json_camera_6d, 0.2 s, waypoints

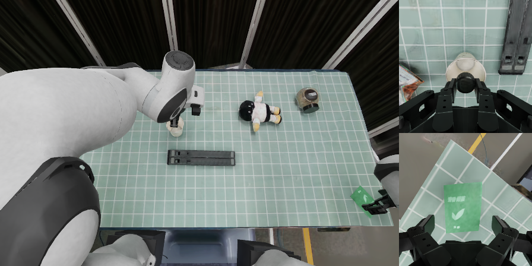R 630 243 784, -1 36 93, -83 52 -21, 85. L -97 -52 816, -15 37 91, 0 93 -38, 28. Camera 859, 1 -37 -93
{"right": {"position": [0.630, 0.243, 0.784], "rotation": [0.561, 0.773, -0.295, -0.827, 0.519, -0.215], "gripper": 0.085}, "left": {"position": [-0.097, -0.052, 0.816], "rotation": [0.988, 0.055, 0.143, 0.003, 0.926, -0.378], "gripper": 0.028}}

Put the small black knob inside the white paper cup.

{"right": {"position": [0.634, 0.256, 0.815], "rotation": [0.569, 0.766, -0.300, -0.822, 0.524, -0.222], "gripper": 0.085}, "left": {"position": [-0.094, -0.045, 0.828], "rotation": [0.989, 0.055, 0.140, 0.001, 0.927, -0.374], "gripper": 0.000}}
